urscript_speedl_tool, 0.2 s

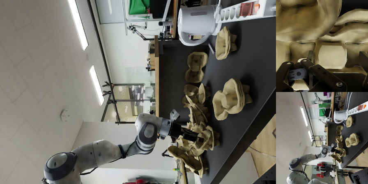R 891 231 129, 4 96 27, -99 0 16, 82. Camera 298, 99 -11 -13, 11 99 0

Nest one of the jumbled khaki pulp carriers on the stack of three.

speedl(in_tool([-0.001, 0.001, -0.003, 0.00, 0.00, -0.01]), a=5)
rq_move(30)
